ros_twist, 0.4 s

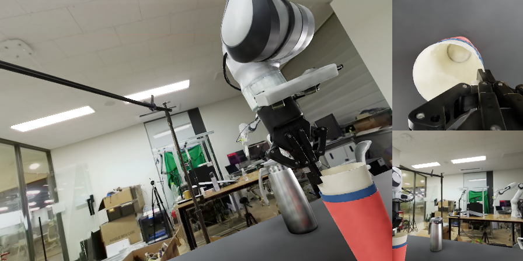R 402 189 195, -4 -10 -99, 0 99 -10, 2. Camera 18 389 272, 98 -4 21, 3 -95 -32

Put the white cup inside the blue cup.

twist: {linear: {x: 0.000, y: 0.000, z: -0.020}, angular: {x: 0.00, y: 0.00, z: -0.01}}
gripper: {position: 0.000}
